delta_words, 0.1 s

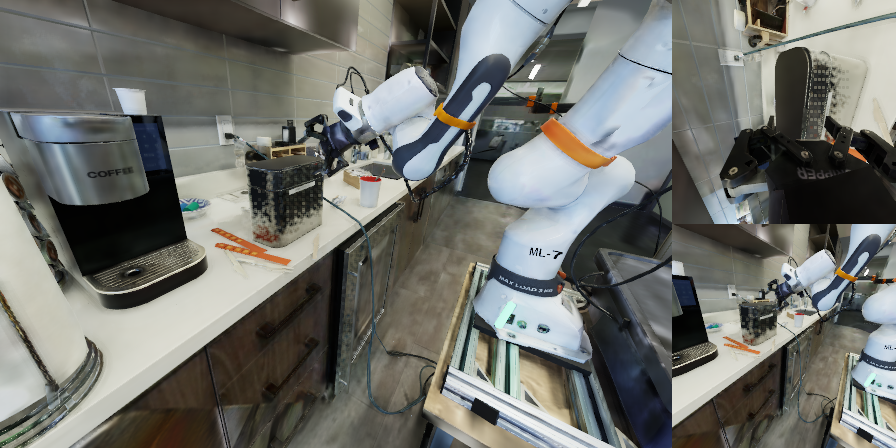R -74 120 709, -72 53 44, 46 85 -26, 88. Camera 354, 2 40 91, 100 -5 0

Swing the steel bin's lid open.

R left 24 up 4 away 12 tipnear 1 ccw 1
